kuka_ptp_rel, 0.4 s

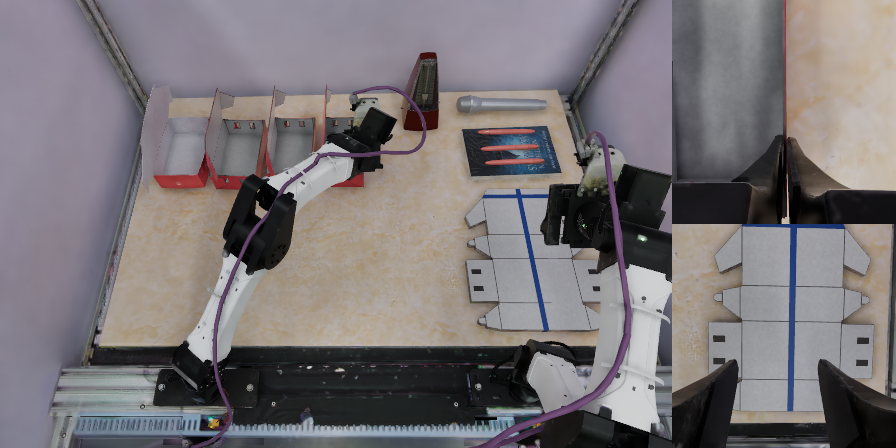R joints -20 51 60 -53 -14 -14, 238 -356 232, 71 0 -70, 0 -100 1, 59. L joints -37 140 119 -27 -25 -27, 518 -11 58, 72 -2 -70, -2 -100 1, 2. Camera -165 19 969, 49 3 -87, 0 -100 -4

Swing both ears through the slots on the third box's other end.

R: GRIP(59.0)
L: PTP_REL {A1 -0.02, A2 -0.17, A3 0.81, A4 -0.97, A5 -0.07, A6 -0.39}
L: GRIP(26.9)
